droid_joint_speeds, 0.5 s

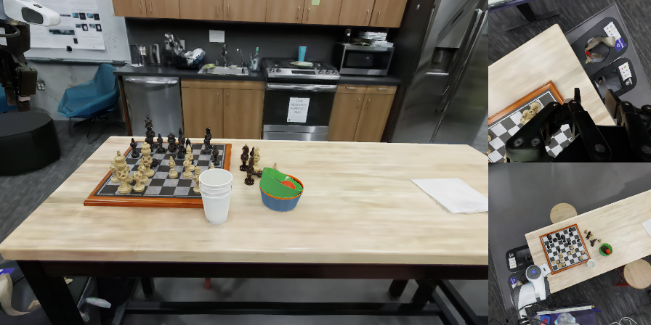R joints 2 -29 8 -130 15 101 25, 386 130 277, -7 18 -98, 34 93 14, 40. Camera -68 -456 467, 85 16 -49, 21 -98 3

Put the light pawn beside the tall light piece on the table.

[-0.12, 0.22, -0.08, 0.07, -0.13, 0.14, -0.03, 0.55]
